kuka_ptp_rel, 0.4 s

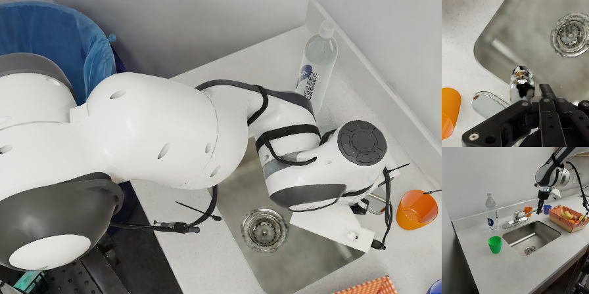R joints -16 25 -2 -115 12 147 -55, 611 -183 131, 14 6 -99, -48 88 -1, 0. Camera 204 -349 1041, 30 39 -87, 79 -61 0

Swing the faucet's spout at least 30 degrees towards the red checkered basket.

PTP_REL {A1 -3.32, A2 3.60, A3 1.47, A4 6.44, A5 -0.55, A6 -4.23, A7 -10.25}
